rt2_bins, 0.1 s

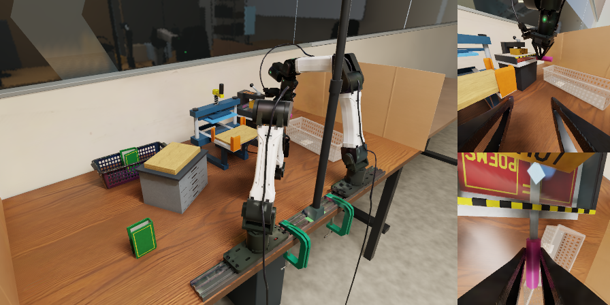R 429 -304 181, 31 -20 -93, 22 -94 27, 21. L 285 -110 149, 70 -72 -1, -72 -70 1, 58. Camera -414 679 646, 69 -55 -47, -62 -78 -1

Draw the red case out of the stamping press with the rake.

0 128 128 128 128 128 128 255 128 128 128 128 128 128 93
